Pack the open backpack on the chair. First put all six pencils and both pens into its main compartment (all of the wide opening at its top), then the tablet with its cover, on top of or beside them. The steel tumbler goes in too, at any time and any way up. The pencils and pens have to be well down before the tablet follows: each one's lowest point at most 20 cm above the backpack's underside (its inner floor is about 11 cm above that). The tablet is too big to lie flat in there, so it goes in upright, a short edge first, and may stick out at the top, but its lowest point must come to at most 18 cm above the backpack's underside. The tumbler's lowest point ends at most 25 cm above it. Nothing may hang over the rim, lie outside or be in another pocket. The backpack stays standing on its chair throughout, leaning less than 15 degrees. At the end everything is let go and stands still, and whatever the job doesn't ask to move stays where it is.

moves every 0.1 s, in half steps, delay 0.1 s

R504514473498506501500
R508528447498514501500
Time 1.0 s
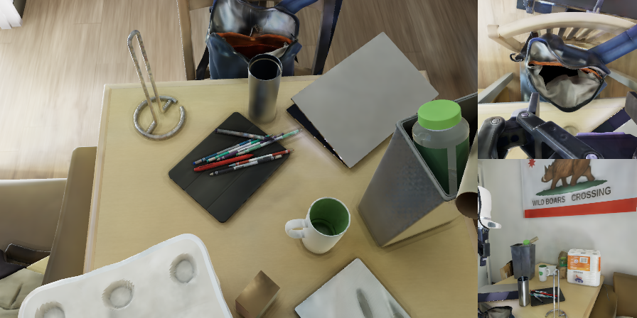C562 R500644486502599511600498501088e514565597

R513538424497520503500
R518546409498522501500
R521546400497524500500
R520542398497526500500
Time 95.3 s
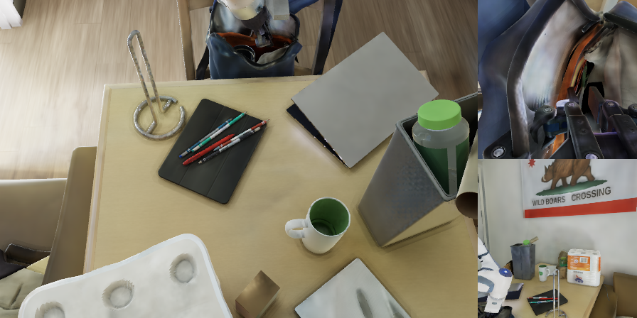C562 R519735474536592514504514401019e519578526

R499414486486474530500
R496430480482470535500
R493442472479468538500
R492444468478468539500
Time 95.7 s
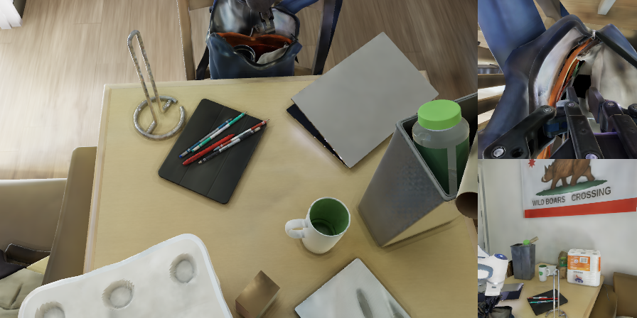C562 R519721471523596513517509402019e518570539

R489444462477468538500
R490444459475468536500
R486448449476470533500
R486454442474472532500
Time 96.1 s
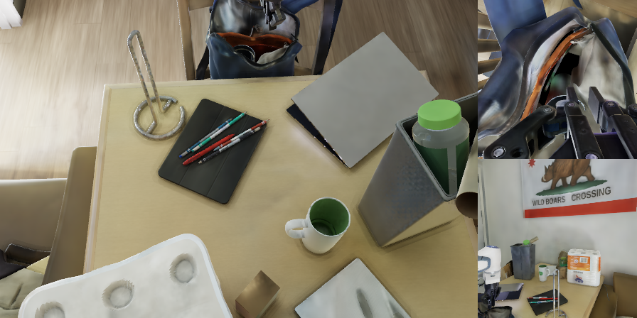C562 R518713467504600506535504406019e517567546

R478468427476474528500
R474480415478476526500
R470494401482480522500
R465506389484484521500
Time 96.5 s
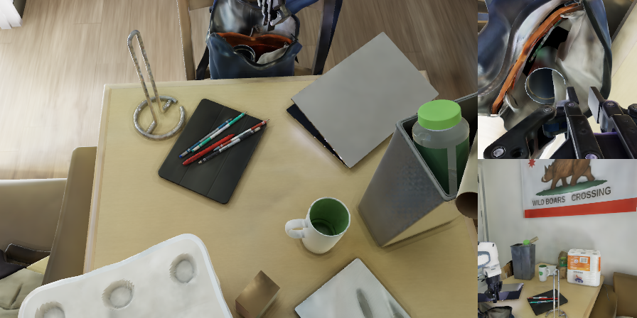C562 R516708461493600497546501411019e517566549

R469514393487488519500
R463528390490488516500
R461534387492488515500
R457538380492488515500
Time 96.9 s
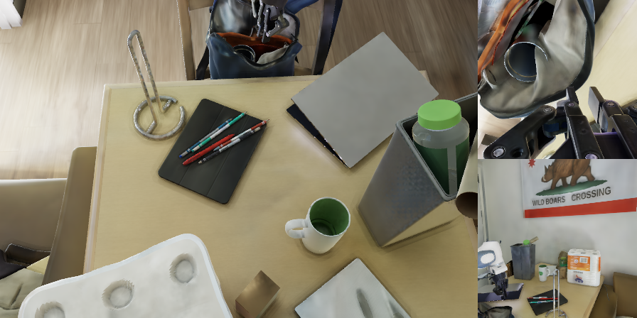C562 R512708449486599490551499414019e519568543

R465534402493490511500
R467536400495490509500
R471538396494490508500
R470540385494490508500
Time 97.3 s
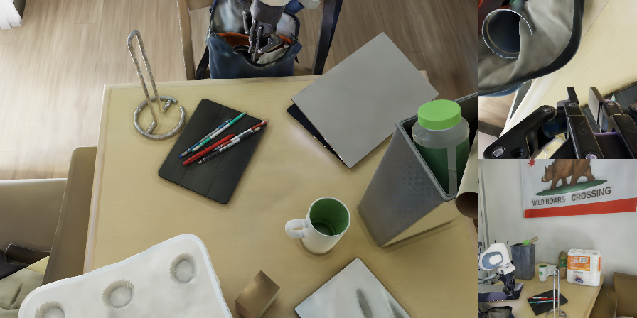C562 R506711439482598488554500416019e522572535

R476536403494490505500
R477540400494490505500
R475542398494490505500
R476540395494490505500
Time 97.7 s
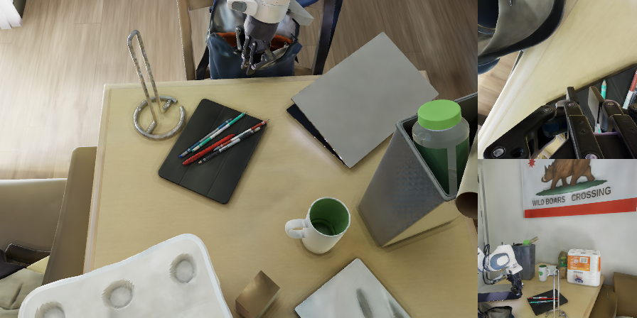C562 R502713429479597486556500417019e524577527

R478540401494490505500
R484544415494490505500
R491546427494490505500
R495546437494490505500
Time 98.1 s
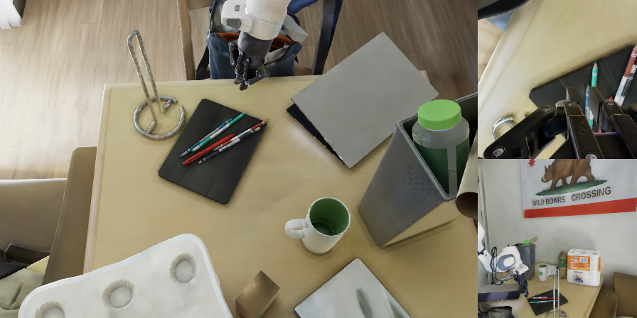C562 R497717418476596484559501419019e524584520

R498542444494490505500
R498538450494490505500
R497534453493490504500
R494530455494490505500
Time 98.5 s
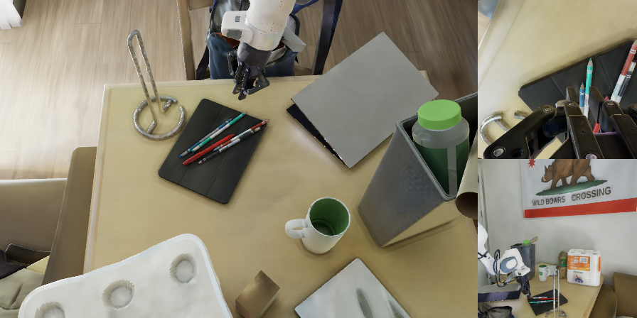C562 R497720414475595482560501420019e525588516

R493530457495490504500
R494528458495490504500
R495524463495490504500
R498522466495492504500
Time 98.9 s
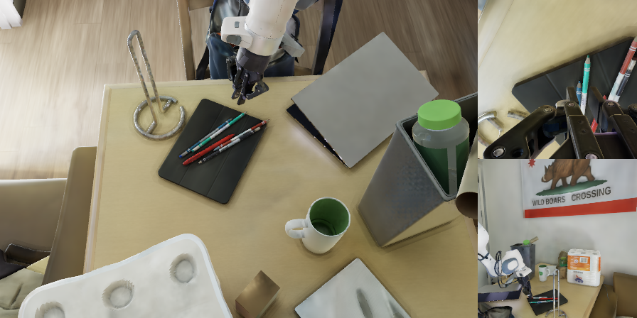C562 R496722412474595481562501421019e526590514

R500520472497492503500
R501518473496494501500
R500516474496494501500
R500516474496494501500
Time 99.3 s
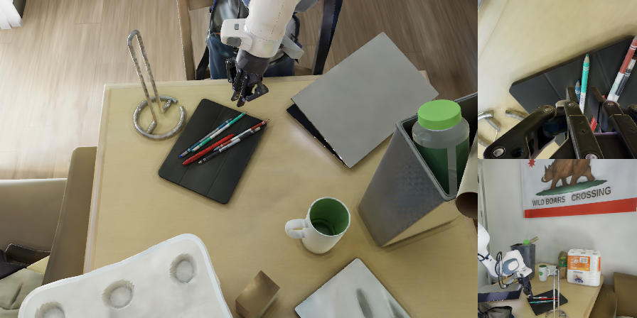C562 R495723411474594480562501422019e526591513

R501516479497494503500
R503514485
R502508490
R502502496
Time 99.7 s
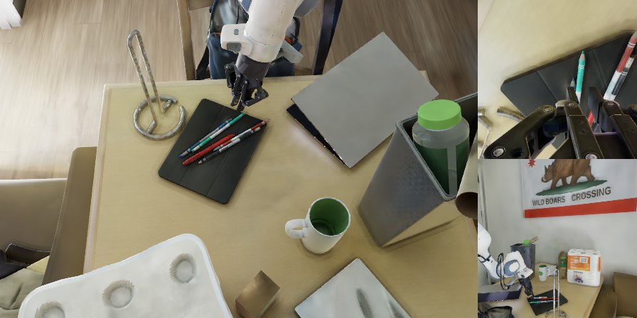C562 R495725408474594478564500423019e526593512

hold
R500494503
R501496504
R501496504
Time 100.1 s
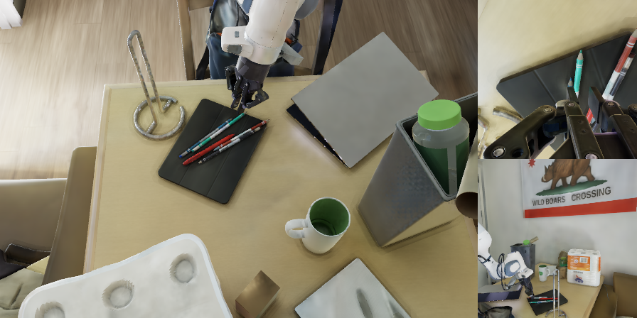C562 R495725407473594478565500424019e526594511

R502496506
R502496506
R502496506
R502496506
R502496506
R506512508
R512526511
R513534513
R512538508
R507538505
R503536500
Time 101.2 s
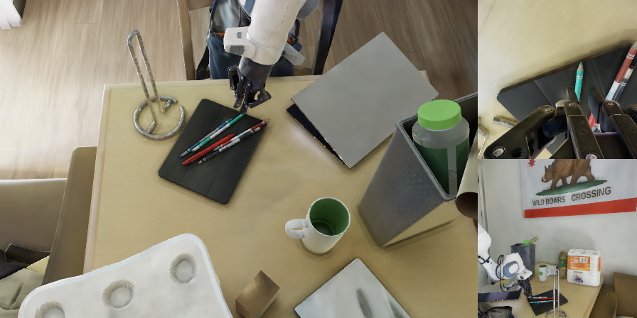C562 R497728409474594478565500424019e526594511

R500534497
R499528496
R499526493
R499526493
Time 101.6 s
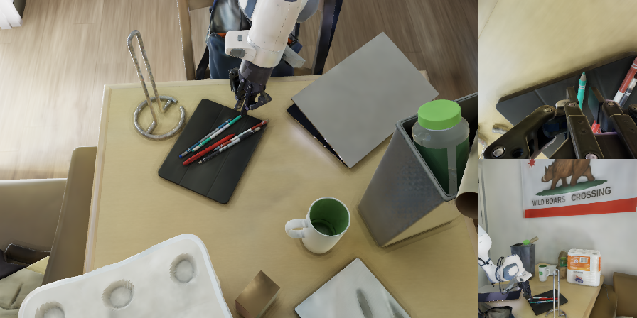C562 R497731410474594478565500424019e526596509

R499524493
R498524491
R500520490
R500516490
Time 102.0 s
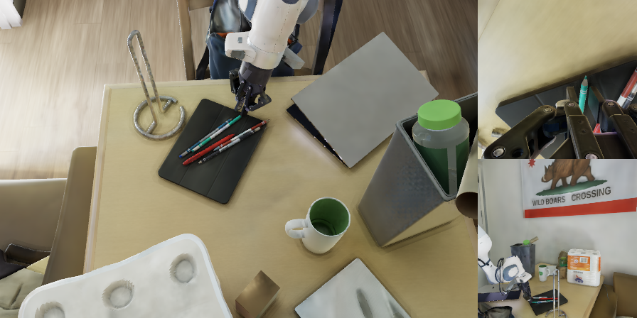C562 R498733410474594479565500424019e527596509

R500514490
R498512488
R498512488
R498512488
R498510491
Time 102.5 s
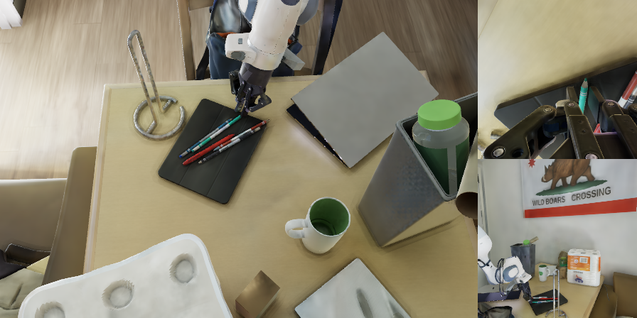C562 R498733410474594478565500424019e527597509

R498506494
R497502497
hold
hold
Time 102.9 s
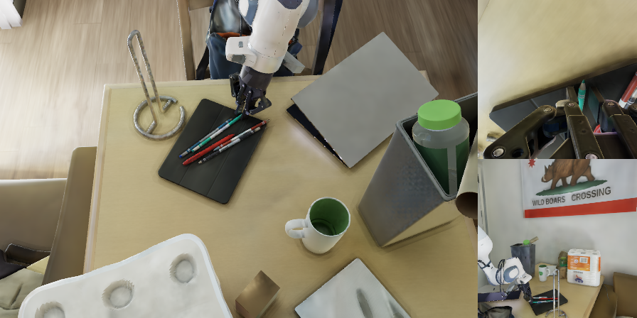C562 R498735409474594478565500424019e527599507

hold
hold
hold
R503498503
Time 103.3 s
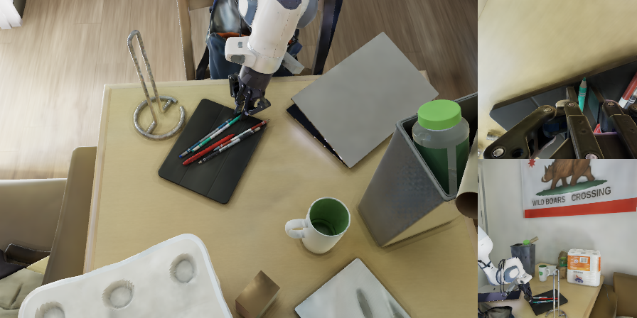C562 R497735408473594478565500424019e527599507

hold
hold
hold
hold
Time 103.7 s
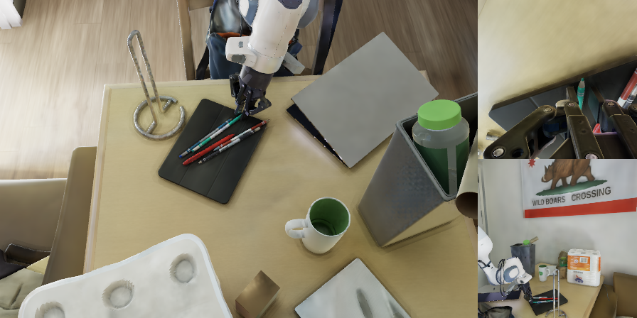C562 R497735408473594478564500423019e528599507

hold
R500500503502500499481
R501500504502500499481
R501500504502500499485
R500500503502500499494
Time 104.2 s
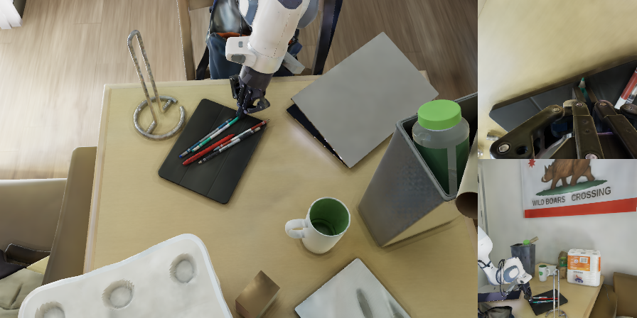C562 R497735408473594478564500423006e528599507

R500500503502500499494
R500500503502500499494
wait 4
R500482503
R500466503
R503436510
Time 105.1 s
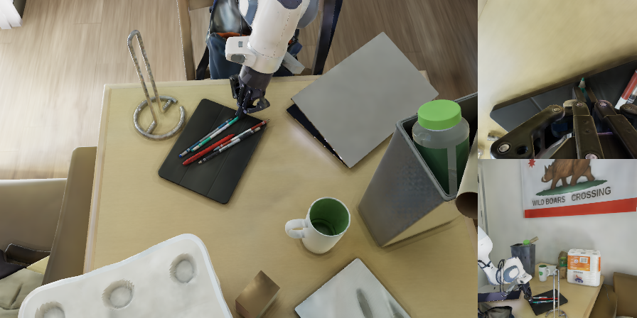C562 R497734409473594478564500423006e527598508

R507410518503502497494
R520398556509514495494
R531394591518524493494
R544398622521532491494
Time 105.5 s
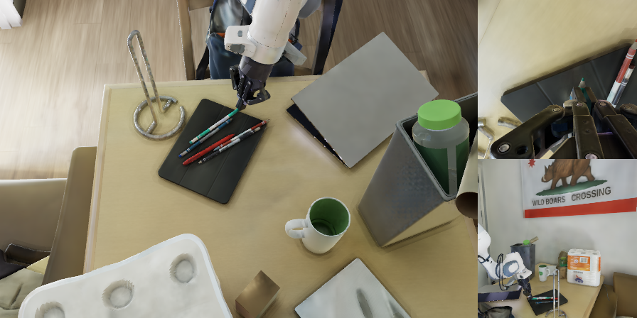C562 R498725411474595482561502421006e526592513

R551402637522540489494
R546416631518540490494
R539428619516536492494
R531440607513534494494
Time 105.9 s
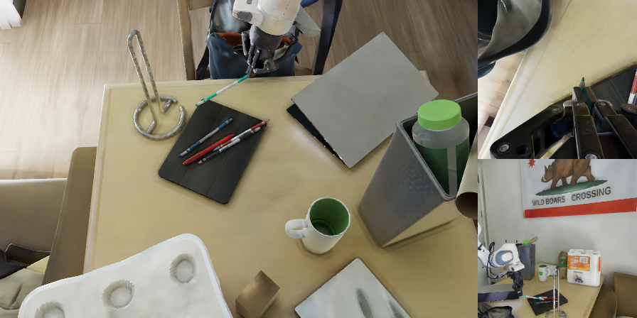C562 R504714426477597496550509414006e526581523

R520458574507526496494
R519462570507526496494
R522462573510530497494
R524462579512532495494
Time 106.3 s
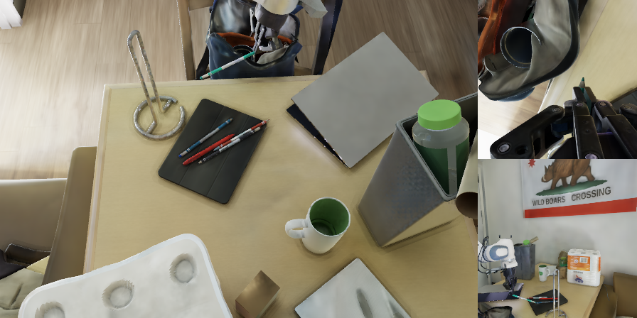C562 R509706441481598508539515409006e524574533

R520464562509526498494
R518468556506524498494
R514474548504522499494
R513478544504522499494
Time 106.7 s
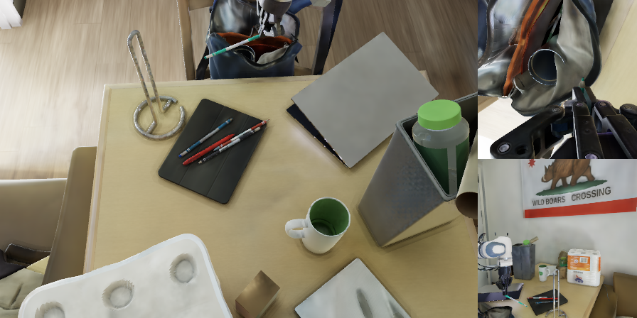C562 R512703450485598516530520407006e522571538

R511480538503520500494
R510482531503518500494
R508484525501516502494
R507484521501514502494
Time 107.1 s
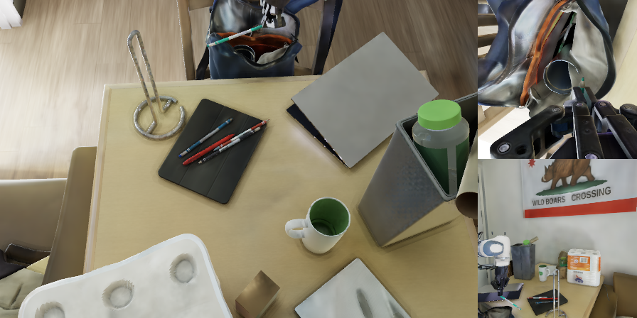C562 R514701456487597520525523406006e521569541

R505486519500514503494
R506486516498514501494
R506486516498514501494
R503486510498512501494
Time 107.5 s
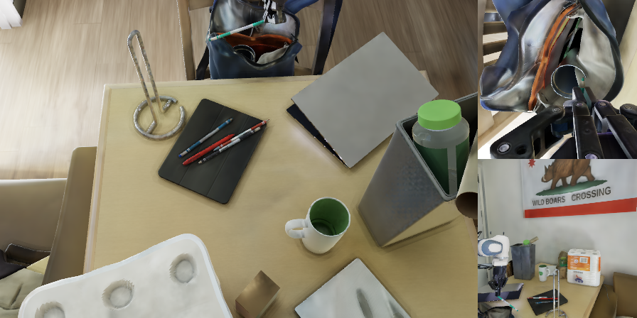C562 R515700459489597522522524406006e520568543

R501488507500512503494
R500490503498510504494
R499492498498510504494
R497492497497508503494
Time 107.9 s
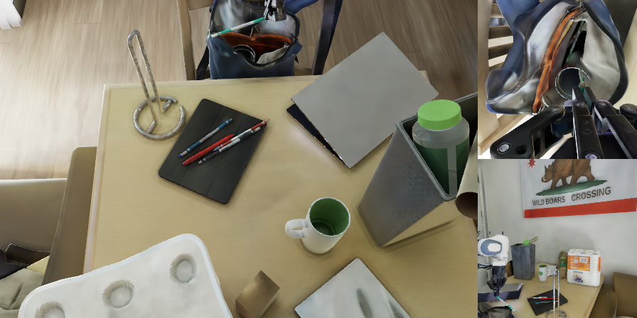C562 R516699461490597523521525405006e520568544

R499492496497508503494
R499492496497506503494
R500494497
hold
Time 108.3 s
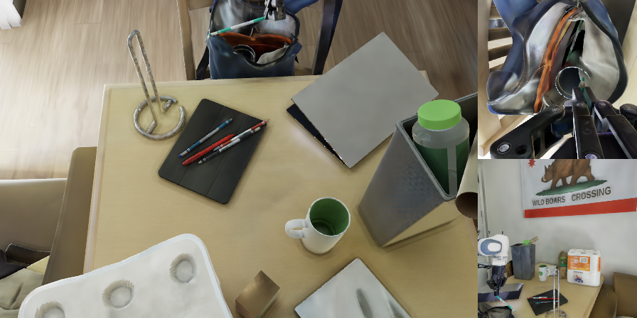C562 R516699461490597523518524405006e520568544

hold
R496502501
R496502501
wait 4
R507498528504508499494
R518496556511518494494
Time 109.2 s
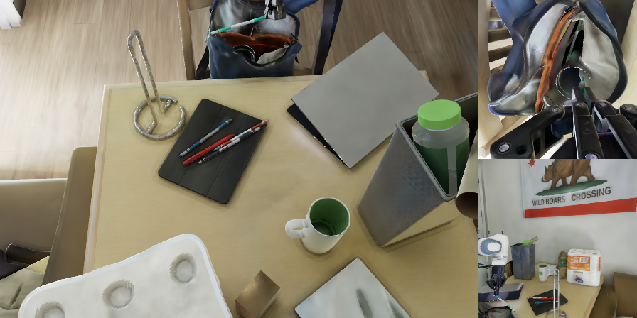C562 R516699461490597523516524404006e519567545

R523494569512522493494
R531508575510524484494
R535524577508528478494
R531552565504526473494
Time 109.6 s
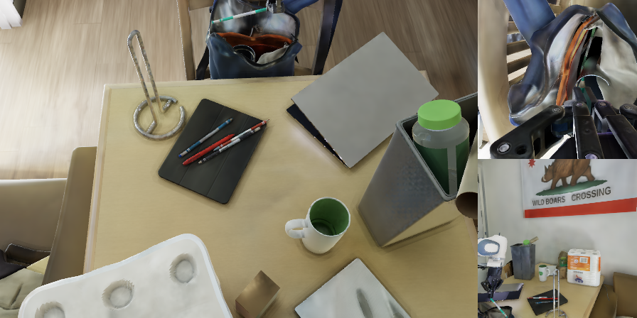C562 R518699470495596529509529405006e518566547

R521574547500522472494
R510572525495516475494
R502582509491510476494
R496592495488508476494
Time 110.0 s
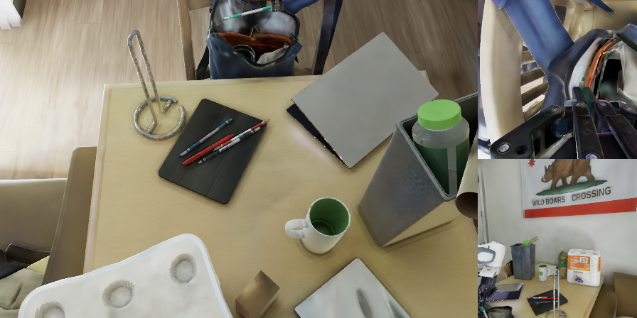C562 R522706478508595531502531405006e517566548

R494604489487506475494
R490584488490504482494
R489590486489502483494
R493594485488502482494
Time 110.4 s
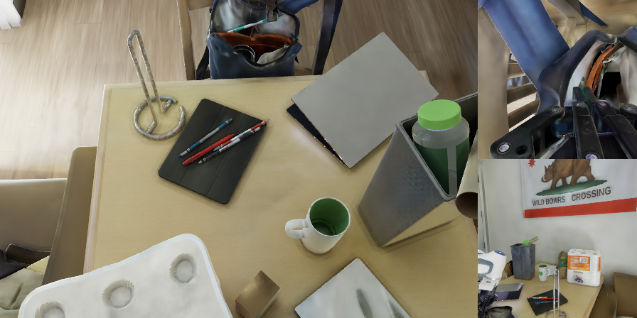C562 R522718479520595526501526403006e519568542

R494604484486504477494
R491586486490502485494
R489592486491502486494
R492594481490502488494
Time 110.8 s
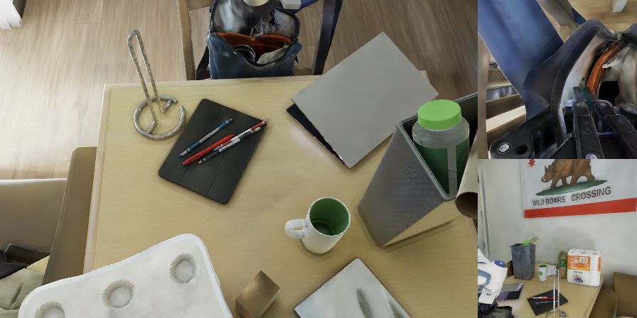C562 R522730480530593521500521402006e521574532

R495598475489502486494
R492588478491502489494
R491582476494500492494
R492574475496500495494
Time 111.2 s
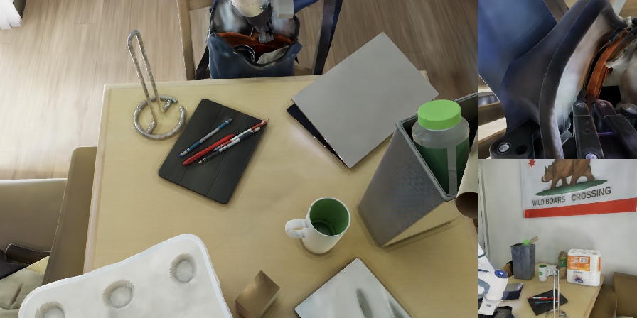C562 R522741480535592517500518402006e521580524

R496566477
R497562481
R497556484
R497552487
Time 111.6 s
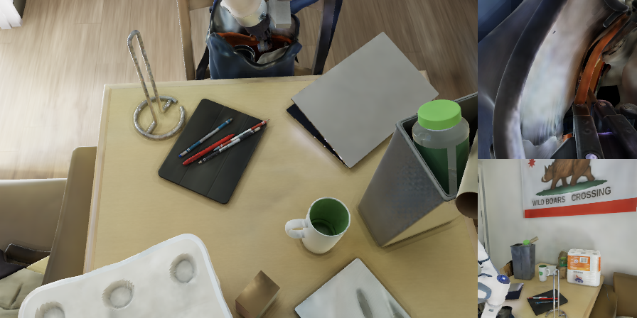C562 R522747478536592517501518402006e521585518

R496546485495500497494
R496544485493500498494
R494542484493502498494
R494540484
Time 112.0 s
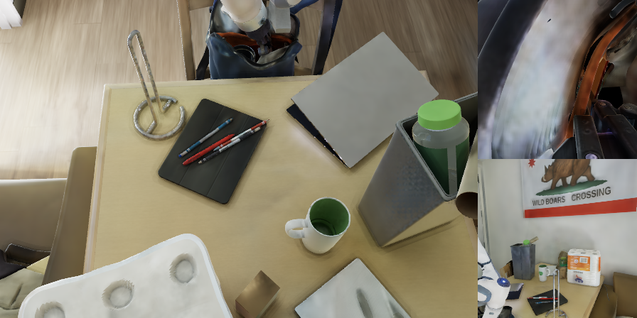C562 R522751478536592517501518402006e521588515

R496534485
R496528485
R496522485
R496520485
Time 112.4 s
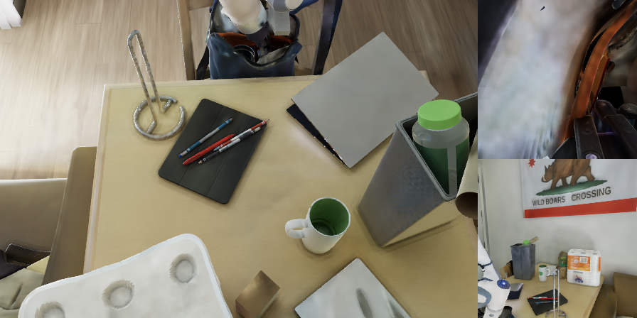C562 R522753478536592517501518402006e520589514

R496520485
R497518490
R495514494
R497508497
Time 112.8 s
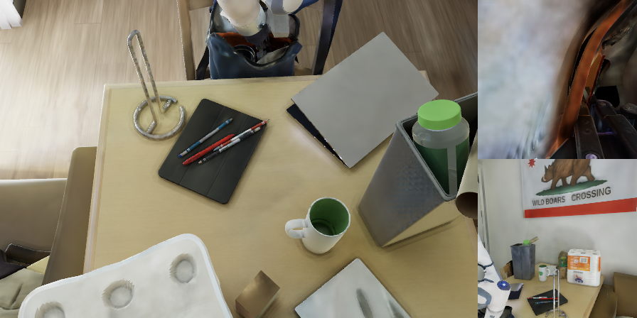C562 R521754477537592515500516401006e520590513

hold
hold
R503496500
R501496502
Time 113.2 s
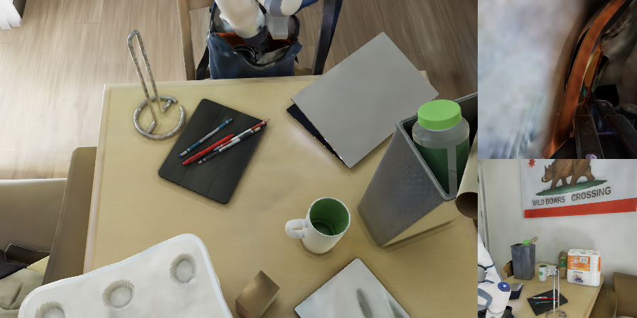C562 R521756476537592515500516401006e519592511

R501496502
R501496502
R501496502
R501496502
R501496502
R501496502
R501496502
R501496502
R501496502500500500514
R501496502500500500513
R500496503500500500512
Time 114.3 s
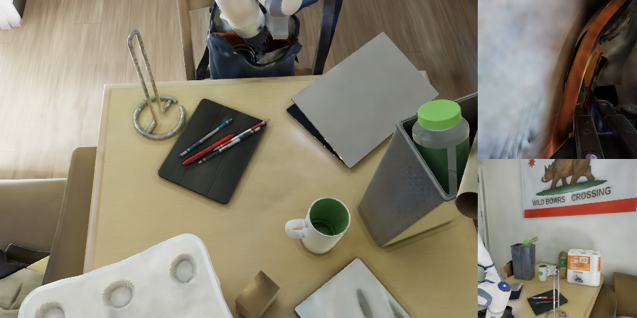C562 R521756476537592515501516401011e519592511

R501498504
R501498504
R501500504
hold
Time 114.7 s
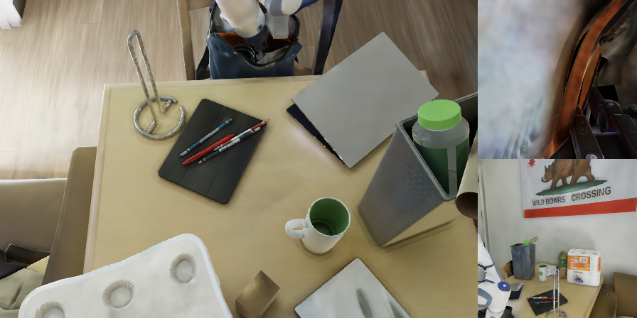C562 R521756476537592515501516401019e519591512

hold
hold
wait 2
R496452498
R492406496
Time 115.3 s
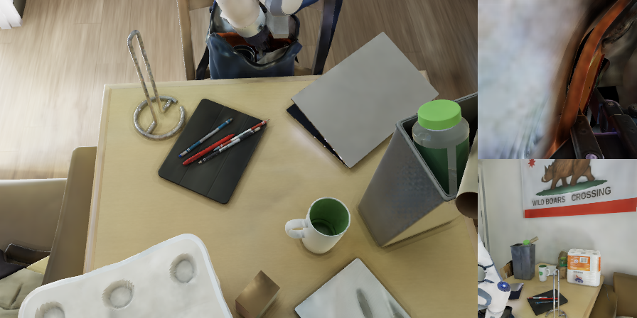C562 R521755476537592515500516401019e519590513

R489366496501498502500
R493340501503498500500
R496344501499492506500
R497360503496488511500
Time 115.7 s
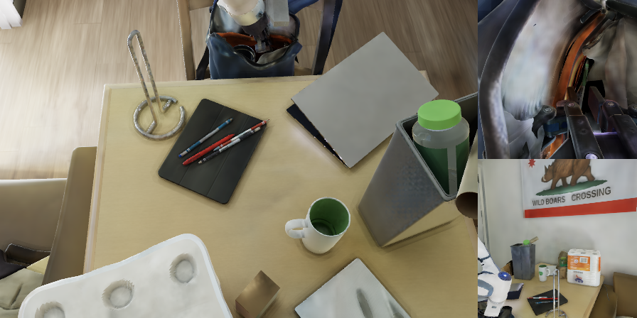C562 R519740473535593513502513401019e519581522

R500388500493478519500
R501412494490472526500
R497428487487468531500
R492438481484468534500
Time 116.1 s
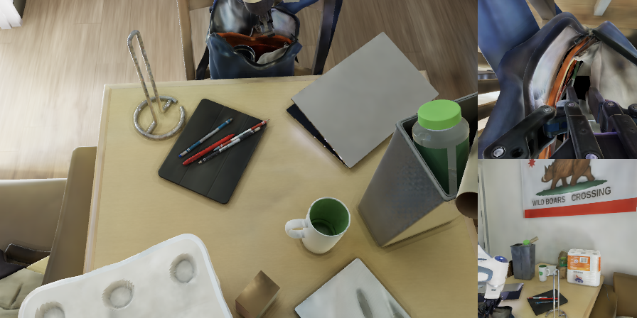C562 R519724471528595512511509401019e518571536

R488442476482468535500
R485442473481466537500
R483446467480468535500
R481448461481468534500
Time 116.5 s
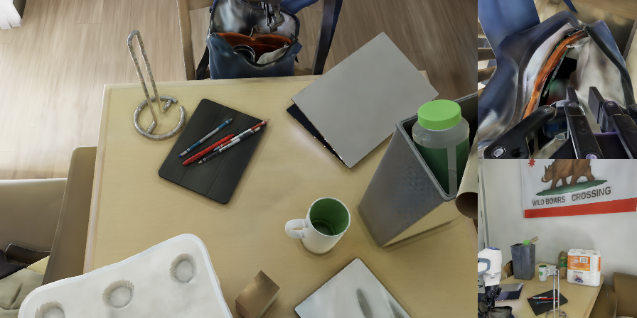C562 R519715467507600505530503405019e518567545

R474458449481472531500
R465468438483474530500
R455484423485478526500
R446494410488482523500
